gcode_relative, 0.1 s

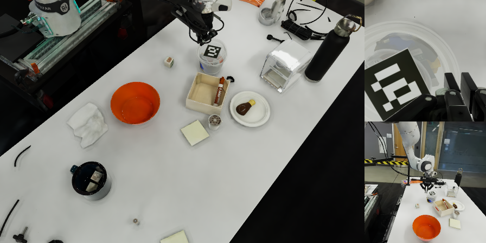R 516 228 103, 0 -1 -100, -98 21 0, 10. Camera 886 -445 903, -26 38 -89, 82 57 1

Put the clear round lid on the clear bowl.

G91 G1 X-0.2 Y0.0 Z0.4 A0.0 B0.0 C0.0 S0.0
